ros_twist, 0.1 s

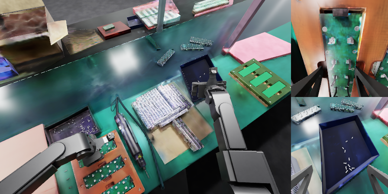R 598 -277 129, 81 -11 -57, -3 -99 14, 99. L 292 238 40, -1 0 -100, -86 -51 0, 56. Base. Camera 219 23 660, 50 -1 -87, 0 -100 1

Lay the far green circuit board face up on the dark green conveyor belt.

right_twist: {linear: {x: 0.000, y: 0.000, z: 0.000}, angular: {x: 0.00, y: 0.00, z: 0.00}}
right_gripper: {position: 0.099}
left_twist: {linear: {x: 0.000, y: -0.026, z: -0.019}, angular: {x: -0.01, y: 0.02, z: -0.07}}
left_gripper: {position: 0.031}
cmd_vel: {linear: {x: 0.000, y: 0.000}, angular: {z: 0.00}}
